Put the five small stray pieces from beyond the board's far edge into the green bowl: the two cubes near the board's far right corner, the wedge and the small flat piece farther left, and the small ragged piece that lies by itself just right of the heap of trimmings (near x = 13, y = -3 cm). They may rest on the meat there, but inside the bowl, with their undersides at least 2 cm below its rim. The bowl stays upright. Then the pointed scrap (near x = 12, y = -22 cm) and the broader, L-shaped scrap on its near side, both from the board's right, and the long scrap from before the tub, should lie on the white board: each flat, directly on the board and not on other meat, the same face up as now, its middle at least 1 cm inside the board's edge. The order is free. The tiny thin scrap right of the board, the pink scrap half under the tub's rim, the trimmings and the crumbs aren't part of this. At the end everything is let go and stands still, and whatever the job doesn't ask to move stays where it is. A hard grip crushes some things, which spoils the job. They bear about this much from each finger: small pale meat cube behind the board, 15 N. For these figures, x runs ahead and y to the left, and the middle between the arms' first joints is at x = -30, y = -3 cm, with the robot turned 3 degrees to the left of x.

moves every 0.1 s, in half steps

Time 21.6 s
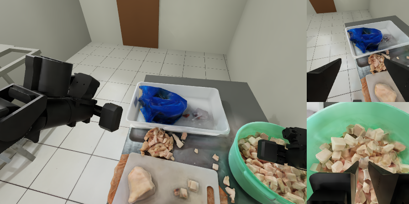C545 R605621306514587547596500472017 L463580325533563570591498458086

hold
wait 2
R500498500501498498514
R501498498501498498514
R497484498500500500508
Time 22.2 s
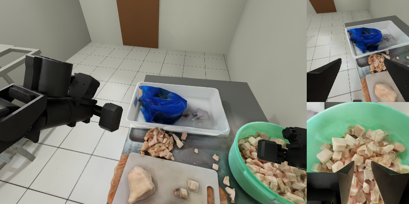C545 R605621306514587548596499472031 L463580325533563570591498458086

R494472494
R471462501497500498500
R454460507495502497500
R422456516490504494500
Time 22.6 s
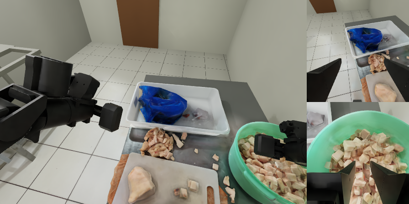C545 R598613307516588545596498472029 L463580325533563570591498458086

R399456520488506493500
R385466523486504492500
R383476527486504492500
R383498530484504492500
